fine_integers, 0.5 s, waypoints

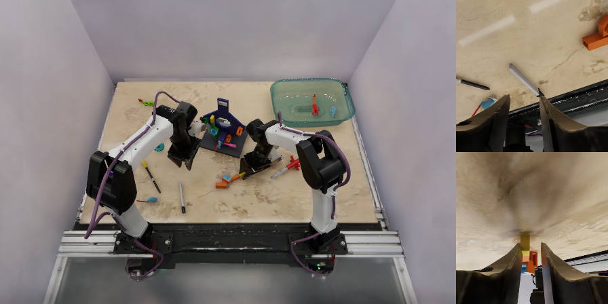R 261 -55 17, -20 23 -95, -86 -51 6, 24. L 254 166 119, 1 -12 -99, -37 -92 10, 36. Camera -155 12 954, 48 0 -87, 0 -100 0
26115,-5526,1748,-26065,15085,4452,2381,25422,16593,11896,29740,-5754,491,3632

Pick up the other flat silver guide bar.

26366,-5999,3554,-26183,15112,4492,2360,19947,18048,9655,30527,353,-2619,3640
